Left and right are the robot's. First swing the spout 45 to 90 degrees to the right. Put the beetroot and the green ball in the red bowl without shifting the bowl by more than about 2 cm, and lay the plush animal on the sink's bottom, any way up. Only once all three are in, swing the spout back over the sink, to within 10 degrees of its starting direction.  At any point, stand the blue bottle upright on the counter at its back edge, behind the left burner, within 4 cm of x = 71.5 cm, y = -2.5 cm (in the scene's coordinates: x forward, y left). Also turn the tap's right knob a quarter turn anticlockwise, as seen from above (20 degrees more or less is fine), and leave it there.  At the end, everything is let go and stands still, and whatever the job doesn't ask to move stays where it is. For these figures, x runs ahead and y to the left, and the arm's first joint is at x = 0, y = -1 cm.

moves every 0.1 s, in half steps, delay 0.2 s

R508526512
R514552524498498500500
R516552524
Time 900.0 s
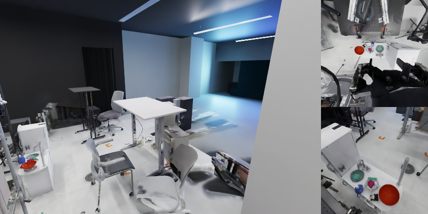C515 R011658688500600507439494579087e000570607

R518568532498496500494
R522576538500494498494
R526584542500494498500
R520570534
R522572534
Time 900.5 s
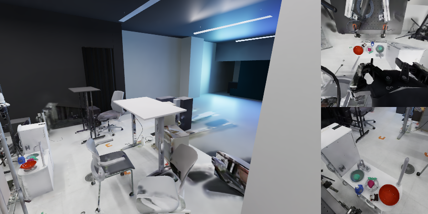C515 R014668692499600506439495579081e000569612

R524572538498494498500
R526580542498492498500
R522564536498492498500
R526568538498492498494
R532570540498492496494
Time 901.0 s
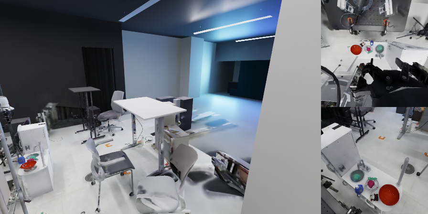C515 R017682698499600506437495578081e000569620

R536576544498492496495
R532564538498492498500
R532568540498492498500
R536570544498492498500
R538578548498492496500
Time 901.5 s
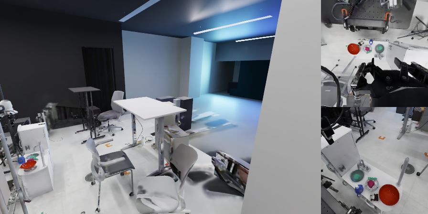C515 R020695703498600505435495576075e000570628

R532564542498494496500
R532570542498494498494
R534572544498494498494
R536580548498494496495
R532566542498494496500
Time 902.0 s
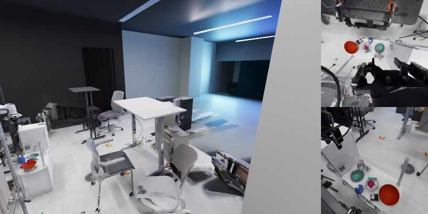C515 R023708708498600504433496574071e000575637

R532572544
R534574546498496498500
R538580550
R534566542
R534572544498496496493
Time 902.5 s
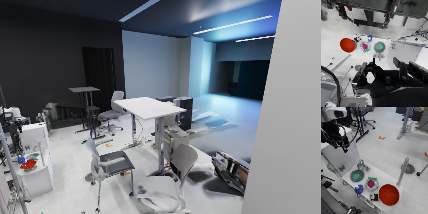C515 R027721714498600503431496572068e000582645

R536576544498496496493
R538584548498496496495
R536570540498496496500
R538574540498496494500
R540576542496496494500
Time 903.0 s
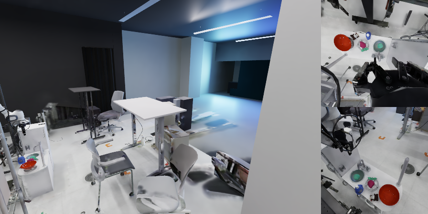C515 R030734721497600502429496570061e000591654

R542584546496496494500
R538570540498498494500
R540574540498496494494
R540578540498496494494
R542580542498496494495
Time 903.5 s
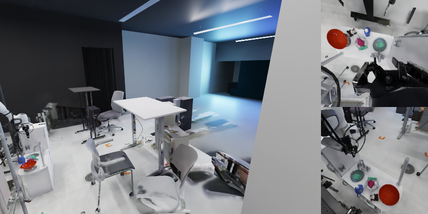C515 R033748727497600501427497569060e000602661

R538570540498496494500
R536564536498496494500
R534554532498496494500
R532546528498496494500
R530538524498496496500
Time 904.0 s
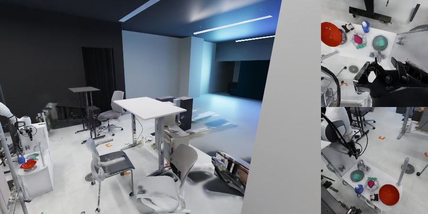C515 R037760732497600501426498567055e000613667

R528532520498496496500
R524526516496496496500
R520522512496496496500
R518520510496496496500
R518520508496496496500
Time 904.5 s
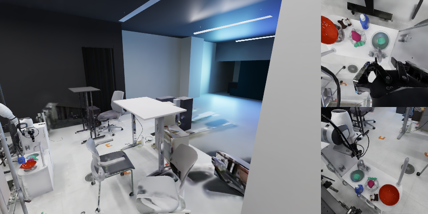C515 R039766736498600501426498567055e000621669

R518518508496496496500
R516512504496496496500
R514508502494496496500
R512504500494496498500
R512500500494496498500
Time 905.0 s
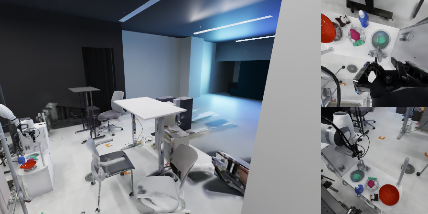C515 R040769737498600502425498567055e000624670

R510500498496498498500
R510500498496498498500
R508500496
R504500498
hold
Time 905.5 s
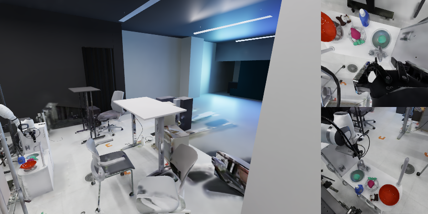C515 R041770738499600501425499566055e000625671

hold
hold
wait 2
R498530498500504500500
R496560498500506500500
R496558498
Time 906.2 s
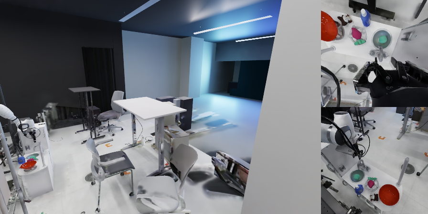C515 R042770738499600500424500566055e000626671

R500574502500506498500
R504584508502506498500
R506586512504506496500
R518584506506498496500
R530580498506492496500
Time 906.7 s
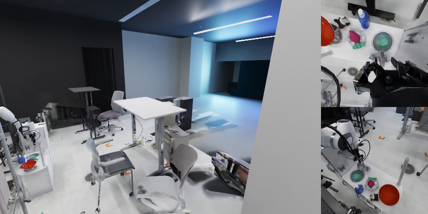C515 R040781735498600497427501568055e000633673

R546554492506482496500
R556532489508474496500
R558512493508462498500
R556502497508454500500
R550500502508448502500
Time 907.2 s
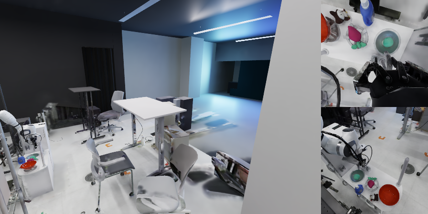C515 R044792733500600496422503562055e000644673

R544500508508446504500
R540502512506444504500
R540502516506444504500
R538502520506446504500
R538502524506448506500
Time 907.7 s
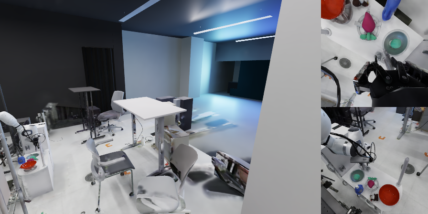C515 R054792731502600496406503534055e000648669

R532502524506456506500
R528504522506464504500
R506484514508478504500
R486464506506490504500
R480438492504510506500
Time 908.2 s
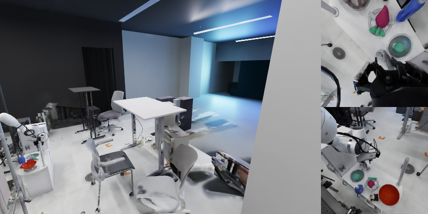C515 R059792733501600496400502507055e000652667

R482414480500526508500
R466416456496540510507
R451426432494546512507
R431452415494550512509
R419474405492552512500
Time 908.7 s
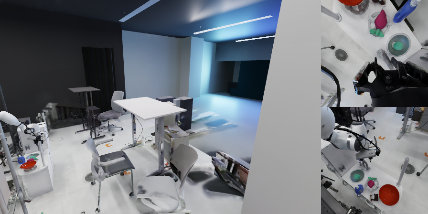C515 R060785732501600495401502517059e000646666

R415488403494552512507
R415492407496552510500
R417492411496554508509
R419490415496554506505
R421488417496554506508
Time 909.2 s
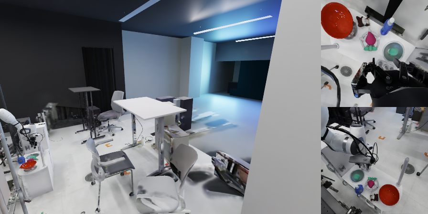C515 R049784716492599488411499546070e000636665

R423486419496552506500
R441482441500538504500
R445480447500536502505
R448480455500534502505
R450482458500532502500
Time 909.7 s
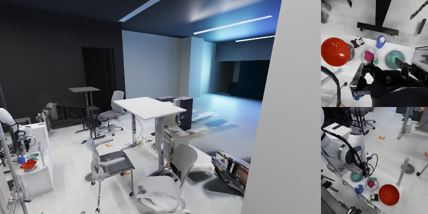C515 R039787702485598485428499569079e000630663

R458482466502526502500
R462484472504522500500
R466482476504520500500
R468482478504520500500
R472482480504518500500
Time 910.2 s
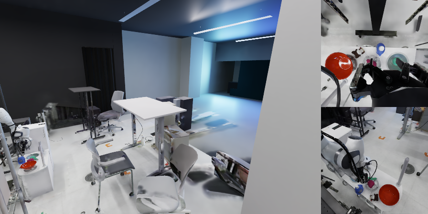C515 R033787695481597484439501579084e000627662

R474482482504516500500
R476482484504516500500
R476482484504516500500
R478482488506514500500
R480482492506510500500
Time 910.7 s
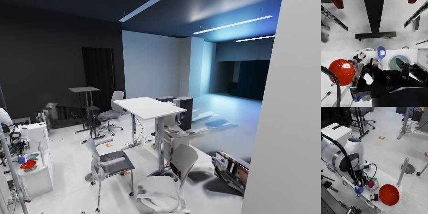C515 R030788691479596484445502584084e000626662

R484482496506508498500
R486482500506508498500
R488482500508506498500
R488482500508506498500
R486482498506504500500
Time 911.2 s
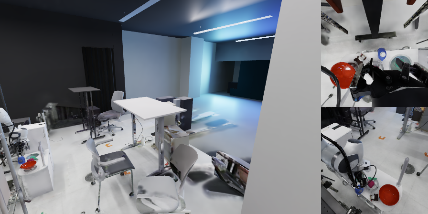C515 R029788690479596484448503585084e000625662

R486486496
R488492498
R494498500
R496504502
R500506504
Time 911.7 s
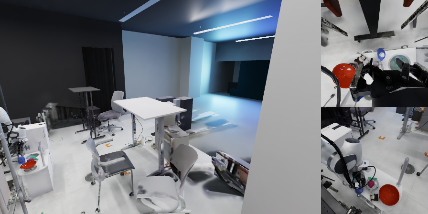C515 R028785690479597487450501587084e000622661

R502506504
R502506504
R502506504
R502506502
R504506502
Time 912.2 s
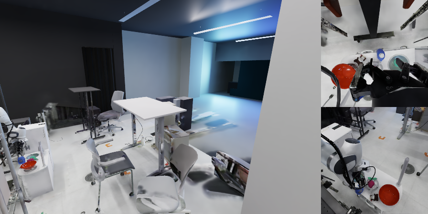C515 R027785690479597488450500587084e000622661

R504506502
R504506502
R504506502
R504506502
R504506502
R502504500
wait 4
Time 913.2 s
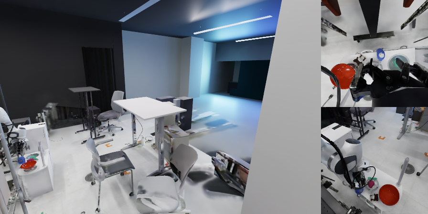C515 R028786690479597488450500587084e000623661

R498520498502500496500
R498542498502502494500
R494572496504504490491
R490592494504504490491
R492582496504504490493
R496582498502504494500
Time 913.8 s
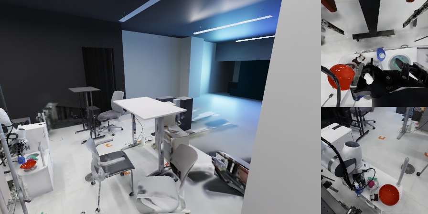C515 R027791690481598490450500587078e000626661

R500580500
R502568504
R504558504
R504540504500502496488
R506524504500502496488
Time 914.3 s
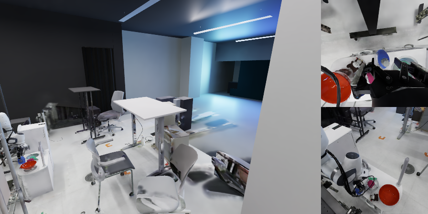C515 R025805689483598491451499587075e000638663

R506512504498502498478
R504504504498502498487
R504502504498502498460
R500500502498502498460
R500500500498502498460
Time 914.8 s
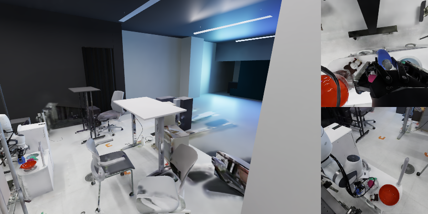C515 R026809689484598492451499587051e000642663

R498500500498502500460
R498500500498502500460
R498500500498500500460
hold
hold
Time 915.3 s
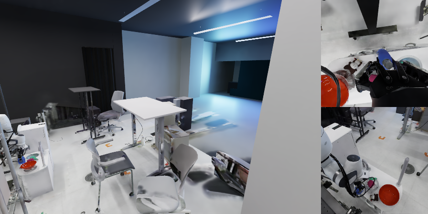C515 R026809689484598492451499587043e000642664

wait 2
R498478498498494500490
R498454498498488500490
R500426498498472500490
R498400494498456500490
R504384490496444500490
R508376484494440502490
R528386486494438502490
R544400488494438502490
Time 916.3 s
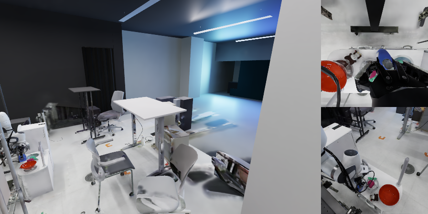C515 R029800693487599491437499578043e000635664

R560428491494438502490
R572452495494438502490
R582472501494438502490
R592486505494438502490
R596494507494438502490
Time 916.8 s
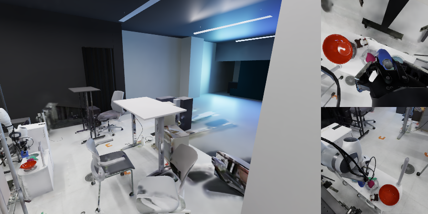C515 R038787695492599486414500551043e000626662

R598502511496438502490
R600508515496438504490
R600510519498438504490
R602510519498440504490
R602510519498440502490
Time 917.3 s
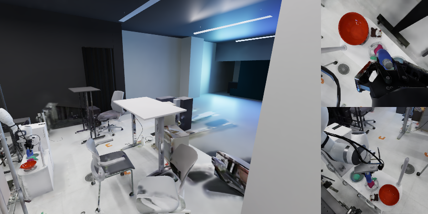C515 R055785698498599483401501517043e000631661

R604514519498440502490
R604518521498440502490
R596534519498440502490
R592552517498440500490
R574572511498440500490
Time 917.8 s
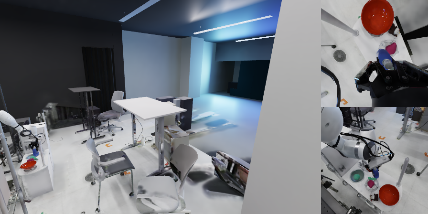C515 R071786702503599484402500482043e002642658

R556582505496444500490
R540572500496456500490
R530564498498462500490
R526550498498468500490
R524540496498470498490
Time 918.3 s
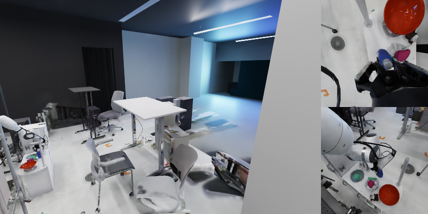C515 R080798705508599485412500452043e003658657

R522530494498476498490
R520524494500482498490
R520520496500488498490
R518518496500490498490
R518518496500492498490
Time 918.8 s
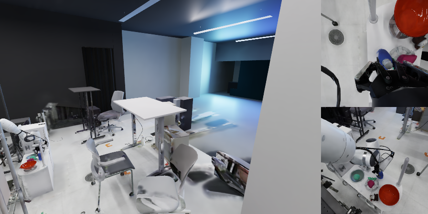C515 R080805705510598485420499440043e001668656

R516518494500494500490
R516516494500494500490
R514510492
R514506490
R512500490
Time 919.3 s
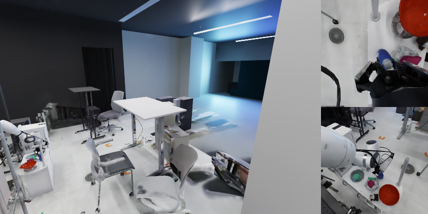C515 R081808705511598487421501439043e000672656

R512498490
R510500488
R510500488
R508500490
R506500492
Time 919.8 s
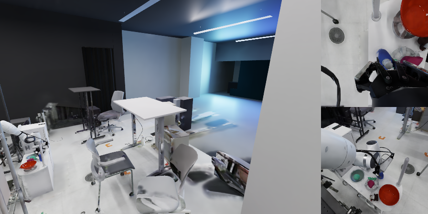C515 R082809705511599487421501438043e000674656

R502498498
hold
hold
hold
hold
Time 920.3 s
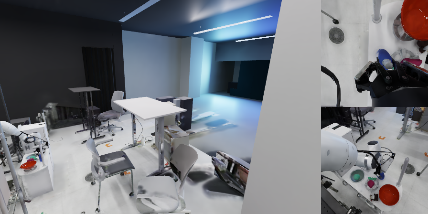C515 R083809704511598487422500437043e000675654

hold
hold
R500498500498500500529
R500498500498500500529
R500498500498500498529
R500498500500500498522
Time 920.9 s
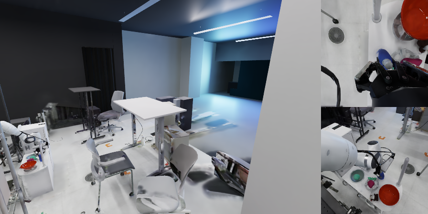C515 R083809704511599486422500437046e000675655

R500470500500500498513
R502442498
R500414496500510500500
R498396494498520500500
R486396486498536500500
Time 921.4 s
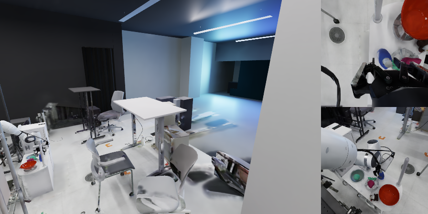C515 R083806705511598486423500437071e001672655

R472406476496546502500
R448428465496552504500
R430446461496556504500
R416464457496556506507
R410474457498558504507
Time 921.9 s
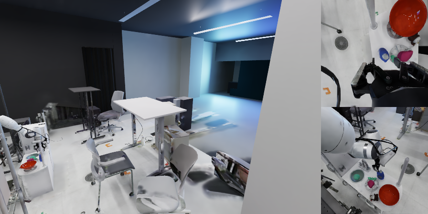C515 R084791706510598484411502454071e003657656

R410480459498558504508
R414482459500558502500
R416484461500558500505
R420488463500558498500
R424498465500558498505
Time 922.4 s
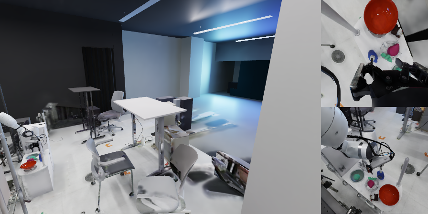C515 R071790702502598479401499485082e003647658

R428506467500558498500
R448504475502544498500
R460510480502540498500
R470514484502538496500
R476516486502536496500
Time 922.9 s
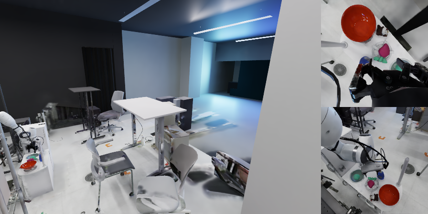C515 R060793698495597478401499515087e001643660

R482516488502530496500
R488518492504526496500
R492520494504524496500
R494522496504522496500
R496524496502522496500
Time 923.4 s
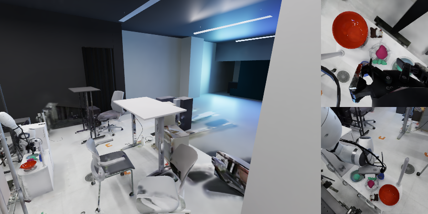C515 R056795696492597478405499531087e001643661

R498526498502522496500
R502526500502522496500
R506520502504516496500
R508514502504512496500
R508510502504510496500
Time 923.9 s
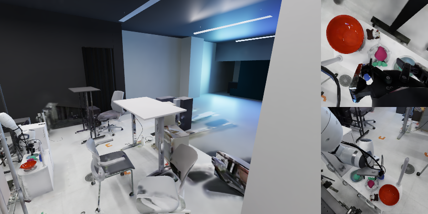C515 R054798695490597479408499540087e001645661

R508508502504508496500
R508506502504508496500
R506506502504508496500
R506506500502506498500
R502504500
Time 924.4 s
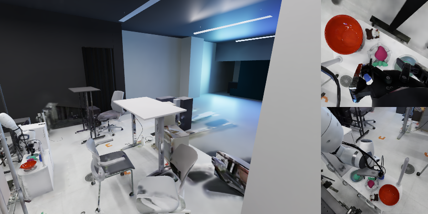C515 R055799695490597480409499542087e001646661

hold
hold
hold
hold
hold
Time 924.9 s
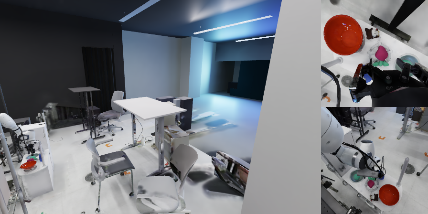C515 R055800695490598481410500544087e001647661

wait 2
R498528498500504500495
R494556496500510500495
R492582494500512500494
R494602494500510500500
R498588498500506498500
R504574502
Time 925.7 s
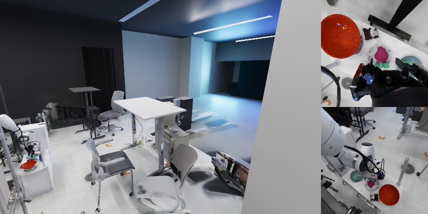C515 R054806694489597481412500548080e001652661

R506558504
R510536508502502498494
R510520508502502498494
R508510506502502498489
R506504504500500500494
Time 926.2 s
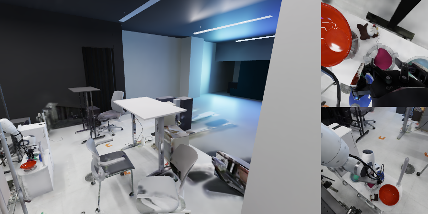C515 R053818693489598481413500549075e000664661

R504502502500500500460
R502502502500500500460
R500502500500500500460
R496502500500500502460
R492504498500500502460
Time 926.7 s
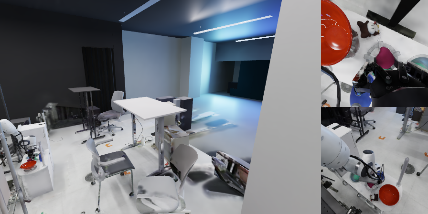C515 R055819694490598482413501550058e000665661

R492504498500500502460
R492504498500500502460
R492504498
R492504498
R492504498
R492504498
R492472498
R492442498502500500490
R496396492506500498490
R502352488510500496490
